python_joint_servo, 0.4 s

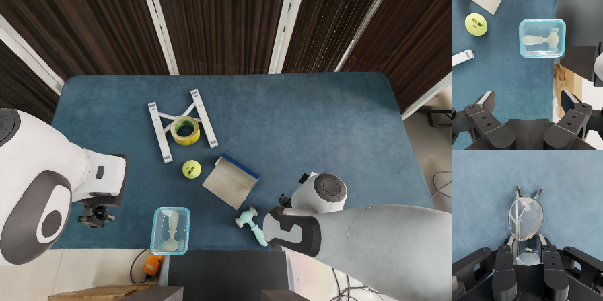R joints 14 7 -11 -164 8 171 -17, 349 -243 20, -1 0 -100, -54 -84 0, 27. L joints 0 -41 -1 -154 -1 112 44, 327 242 305, 0 0 -100, -100 0 0, 85. Camera 208 -24 870, 39 1 -92, 2 -100 0
right.servo_j([0.247, 0.128, -0.188, -2.859, 0.145, 2.979, -0.302])
right.gripper.move(0.027)
left.servo_j([-0.009, -0.724, -0.015, -2.683, -0.011, 1.959, 0.769])
left.gripper.move(0.085)

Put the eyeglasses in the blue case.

right.servo_j([0.265, -0.212, -0.263, -2.880, -0.132, 2.670, -0.109])
right.gripper.move(0.000)
